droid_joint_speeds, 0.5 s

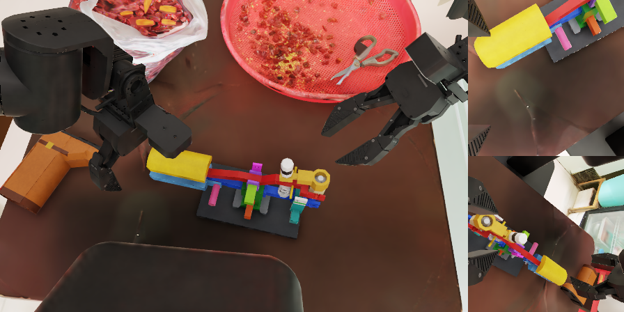R joints -55 -68 47 -105 -34 13 92, 389 -186 257, -27 63 -73, 91 41 2, 49. L joints -124 44 -124 -124 27 35 -69, 359 150 170, -6 4 -100, -81 59 7, 108. Camera 73 -45 819, 45 4 -89, 9 -100 0

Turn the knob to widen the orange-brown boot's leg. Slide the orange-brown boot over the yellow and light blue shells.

[-0.06, 0.18, 0.09, -0.05, 0.10, 0.24, 0.02, 0.54, -0.01, 0.13, -0.21, 0.22, -0.40, -0.84, -0.19, 0.00]
